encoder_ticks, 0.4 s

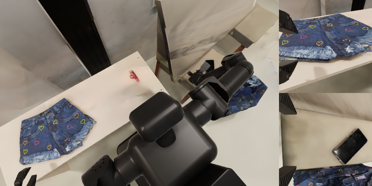R joints -7 -81 75 -106 -154 -49 -29, 172 -603 -163, 8 -45 -89, -99 -16 -1, 108. L joints -33 108 -74 -59 -30 -64 27, 268 630 119, 65 -33 -69, -62 29 -73, 60. Camera 36 84 1038, 25 -19 -95, -60 -80 0
1973,1127,2897,847,293,1492,1715,108,1671,3275,1207,1378,1702,1317,2353,60

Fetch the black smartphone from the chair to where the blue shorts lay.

1947,1169,3053,1074,272,1541,1933,107,1671,3275,1207,1378,1702,1317,2353,60
